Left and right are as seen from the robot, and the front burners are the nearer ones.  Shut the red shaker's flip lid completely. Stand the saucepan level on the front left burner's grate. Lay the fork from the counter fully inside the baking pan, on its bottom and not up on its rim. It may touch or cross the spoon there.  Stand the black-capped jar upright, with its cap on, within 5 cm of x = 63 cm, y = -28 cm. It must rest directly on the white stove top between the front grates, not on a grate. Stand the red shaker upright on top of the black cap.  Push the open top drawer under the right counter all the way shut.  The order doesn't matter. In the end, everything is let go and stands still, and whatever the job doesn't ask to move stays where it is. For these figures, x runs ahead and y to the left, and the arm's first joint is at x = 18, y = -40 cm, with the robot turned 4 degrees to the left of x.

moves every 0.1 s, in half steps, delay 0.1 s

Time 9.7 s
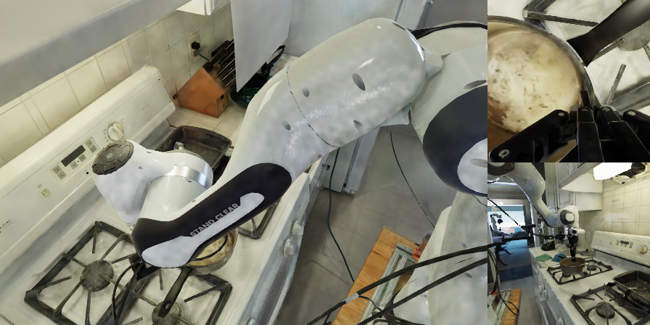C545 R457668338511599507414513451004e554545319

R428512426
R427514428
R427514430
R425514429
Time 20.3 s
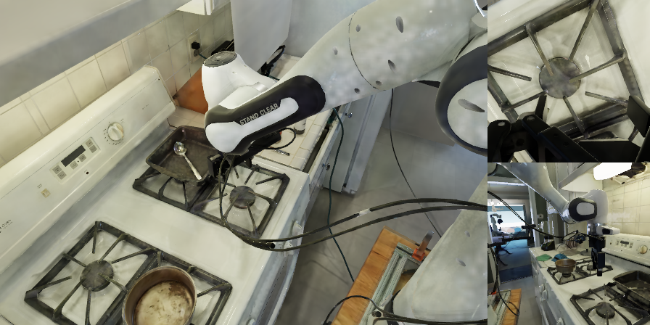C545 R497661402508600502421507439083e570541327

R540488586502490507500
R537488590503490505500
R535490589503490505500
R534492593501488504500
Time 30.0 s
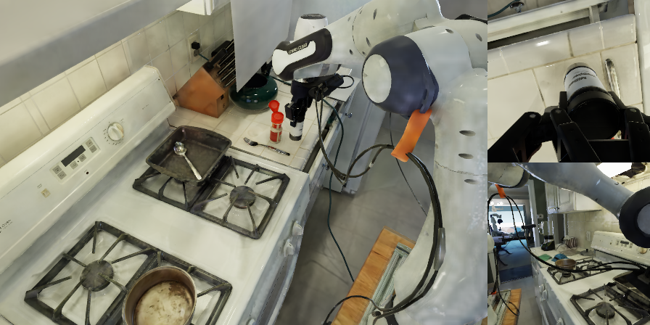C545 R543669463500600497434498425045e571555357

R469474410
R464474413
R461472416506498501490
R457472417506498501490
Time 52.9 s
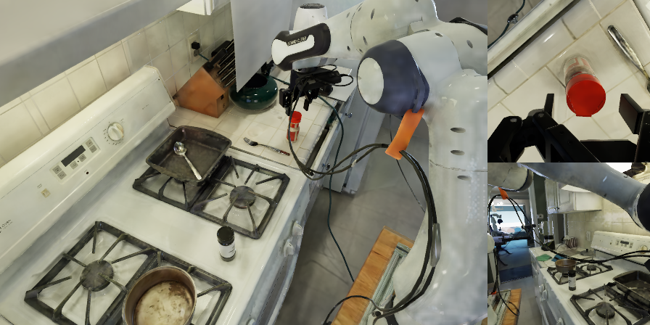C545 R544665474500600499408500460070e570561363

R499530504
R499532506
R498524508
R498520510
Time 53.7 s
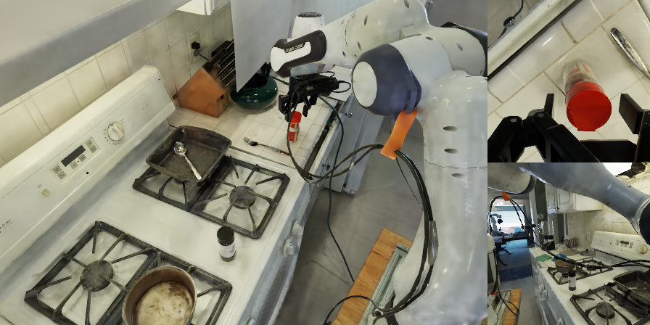C545 R544671474501600498408500460070e569563365

R500512502
R500508500
R500504500506500501460
R500502500506500501460
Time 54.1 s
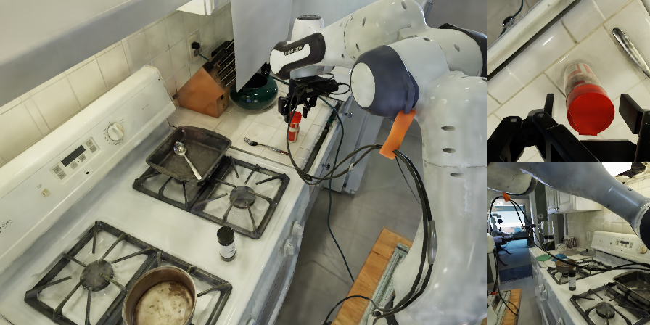C545 R544672474501600498408500460063e569563366

R500502500504500501460
R501502496504500501460
R500500494502500500460
R500500494502500500460
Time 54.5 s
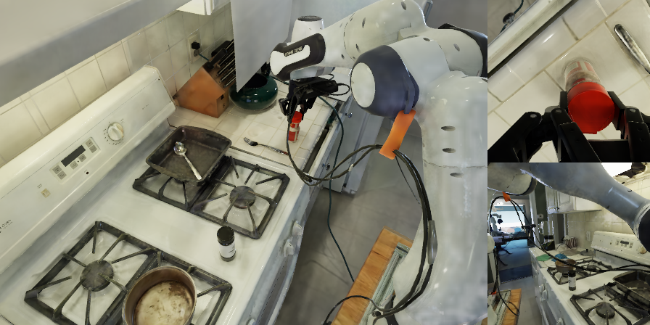C545 R544673475501600500408500460045e569563366

R500500494500500500460
R500500494500500500460
R500500494
R500500494
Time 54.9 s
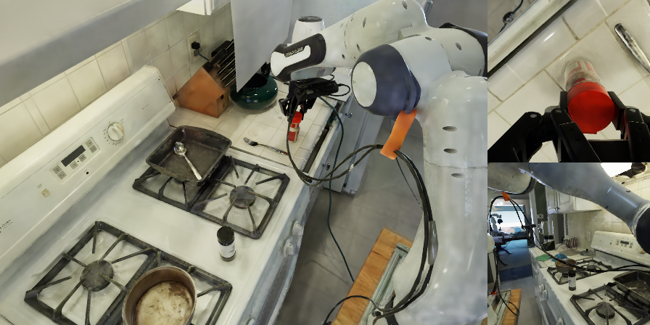C545 R544673475500600500408501460045e569563365

R500500494
R499500496
R501500496
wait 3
R499474496
R499450496
R493424486
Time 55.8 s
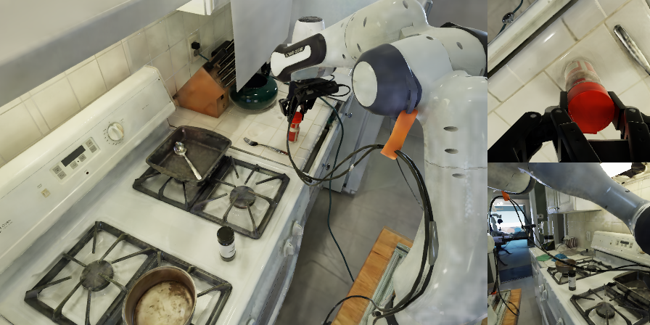C545 R543671473500600499408500460045e569561364

R488402481
R479402462
R473414444
R469436426
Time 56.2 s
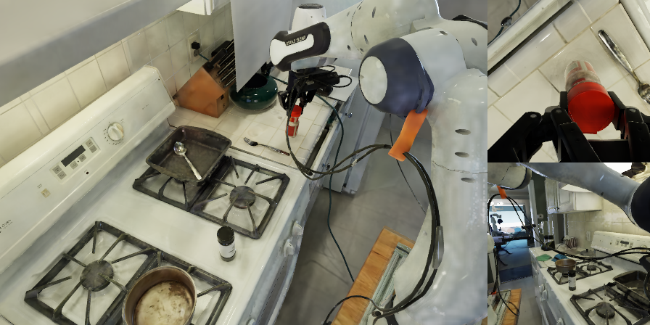C545 R539660468499600499409499459045e570556358

R467454417
R468464414
R468466414
R469466418504502499490
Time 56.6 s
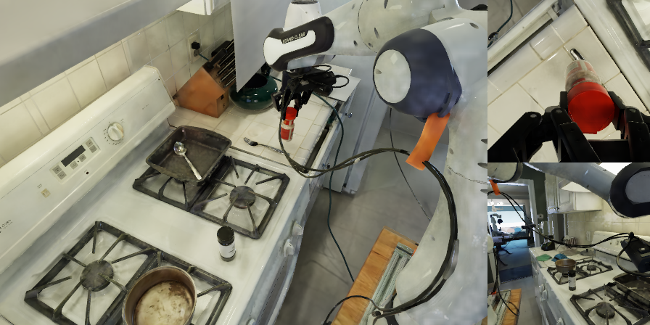C545 R534657456500600497409499459045e571550350

R468466422506504500490
R468466424508504500490
R467464426508504500490
R465464427508504500490
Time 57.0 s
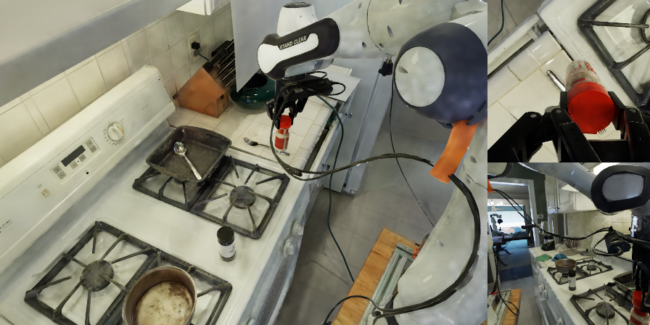C545 R527654440500600496409498458045e573545340

R465464427508504500490
R464464429510504501490
R464464431510504501490
R464464431510504501490
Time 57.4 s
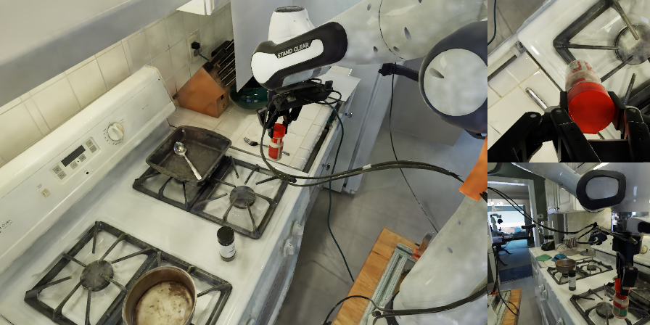C545 R521651427500600496409499458045e576541332

R462464431508504500490
R461464432508504500490
R461462434508504500490
R461462432508504500490
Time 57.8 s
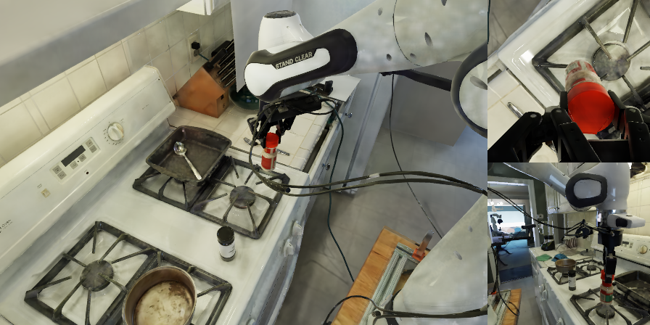C545 R516649415501600496409499458045e578539325

R461462434508504502490
R461462432508504502490
R459462432508504502490
R459460432508504502490
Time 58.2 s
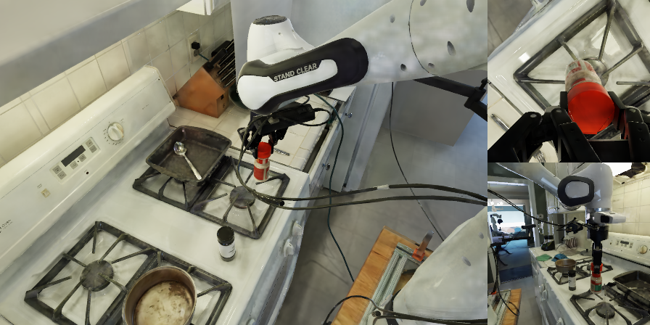C545 R510647402501600497409499458045e581537318

R458462430506504501490
R457464427506506501490
R457466427504506501490
R455468427503506503490
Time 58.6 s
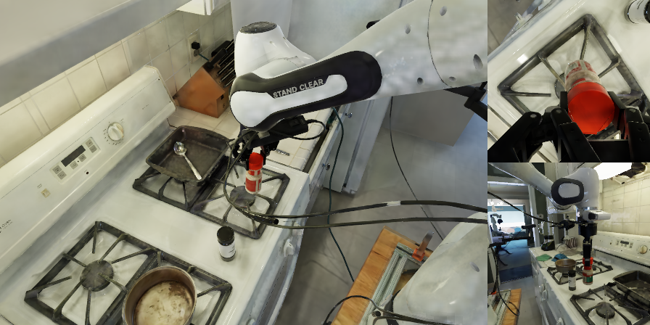C545 R504645390501600499409501458045e584537312

R453472424503506503490
R451474424501506502490
R450476421501506504490
R449478423501504504490
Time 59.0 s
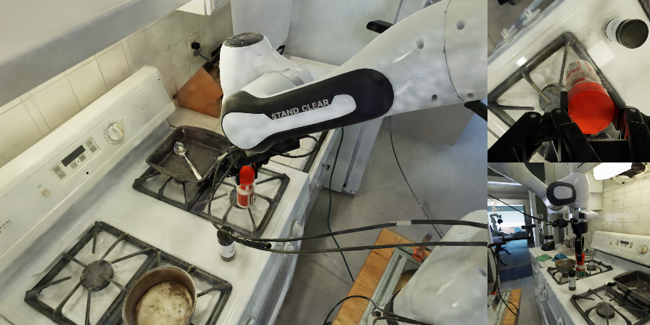C545 R497645375502600499409502458045e586537307

R452478430501504504490
R459478448501506504490
R463480460501506504490
R465482468501506504490
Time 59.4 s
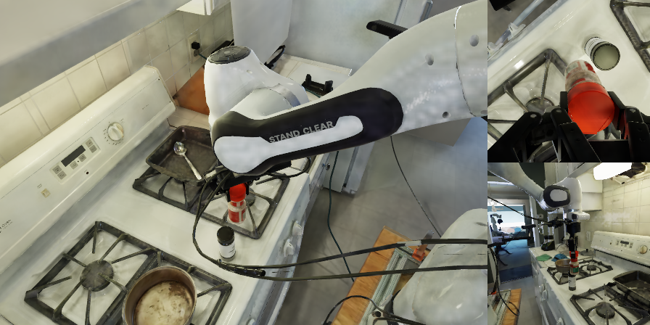C545 R494645365503600500409502458045e587537305

R466482473500506506490
R468482480500506506490
R469482484500506506490
R470482488500504506490
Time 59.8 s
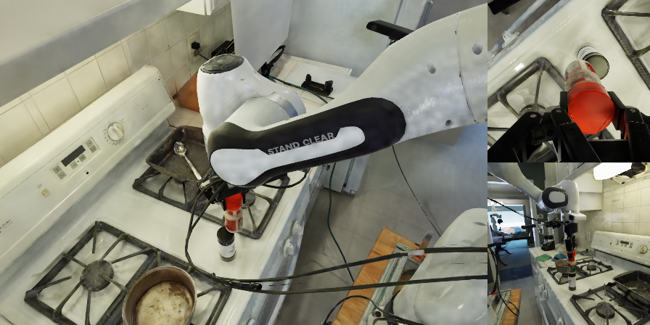C545 R492646361503600499409503458045e587537304

R468482490502504507490
R468482490502504507490
R468482494502506507490
R468482494502506509490
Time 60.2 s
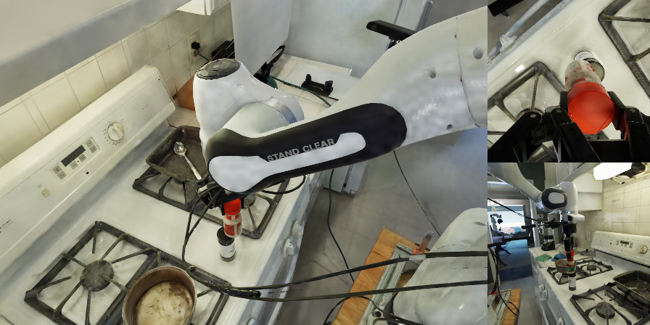C545 R491647359504600499409503458045e587537304

R467484494502504509490
R468482496502504509490
R469480500500504508490
R472480503500506508490
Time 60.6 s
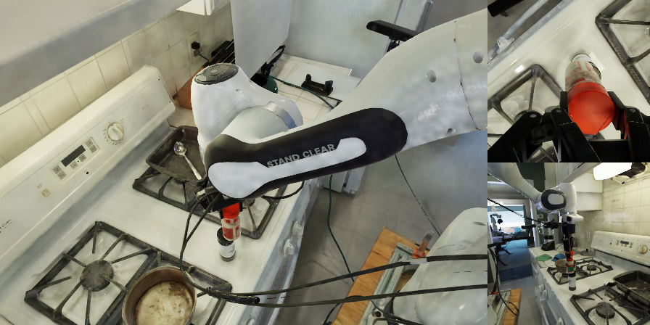C545 R491648357503600499409503458045e587537304

R471478507500506508490
R473478508502504507490
R473478508502504507490
R476480506500504506490
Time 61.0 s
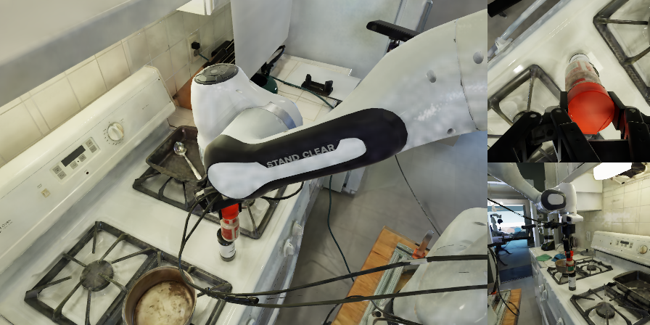C545 R490647357502600500409502459045e587537304

R480482505
R487488503
R493496502
hold
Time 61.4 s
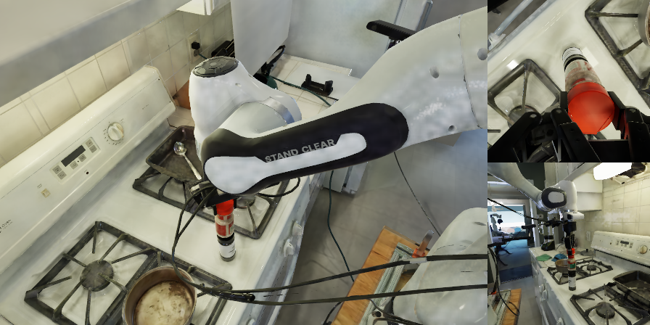C545 R487644358499600500408499460045e587537304

R502504500
R502504500
R502504500
R502504500
R502504500
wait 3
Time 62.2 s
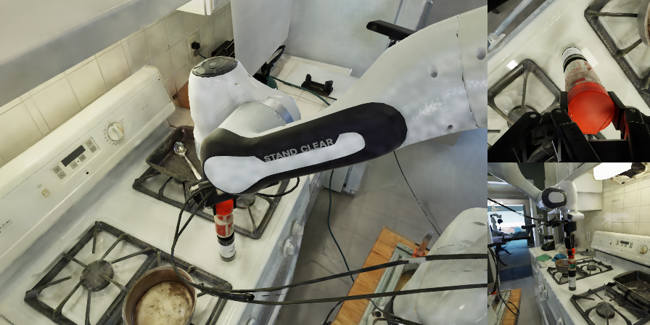C545 R487645358500600500408500460045e586537304

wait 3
R500504500
R500510502
R500510502
R500516502
R500518502
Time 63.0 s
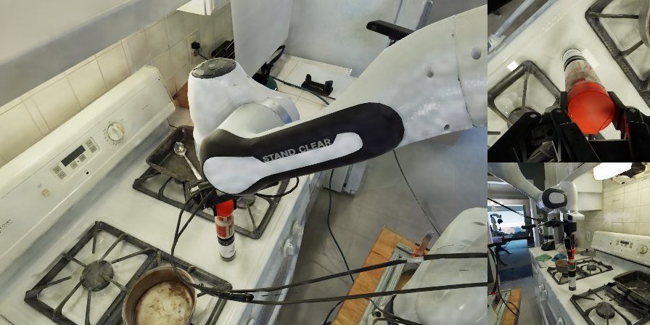C545 R487646358501600499408500460045e586537305

R500516502
R499516504
R499514504
R497512503
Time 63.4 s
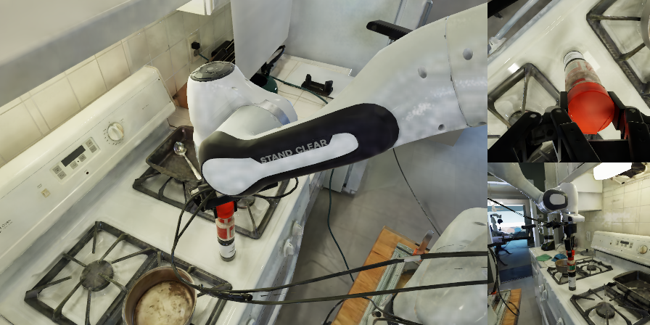C545 R488648357502600498408501460045e585537305

R497510505
R497508505
R497508505
R497508505
